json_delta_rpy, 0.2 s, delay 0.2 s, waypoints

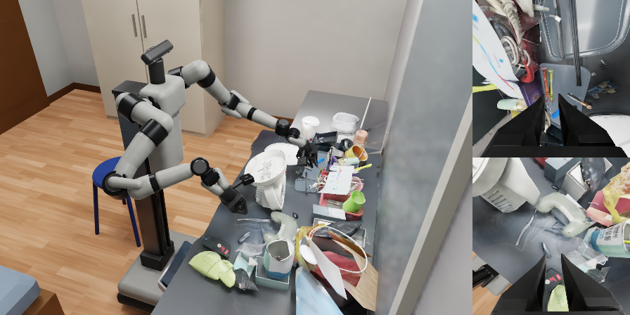R 419 -201 156, 49 29 -82, 71 -68 18, 25. L 593 317 58, 47 9 -88, -88 6 -47, 22. Camera 768 -1210 1123, -29 77 -56, 94 35 0

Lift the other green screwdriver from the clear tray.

{"right": {"position": {"x": -28.1, "y": 74.9, "z": -70.0}, "rotation": {"roll": 17.6, "pitch": 4.7, "yaw": -17.9}, "grip": 0.36}, "left": {"position": {"x": -0.4, "y": -0.7, "z": -1.2}, "rotation": {"roll": 0.3, "pitch": -0.8, "yaw": -0.1}, "grip": 0.24}}
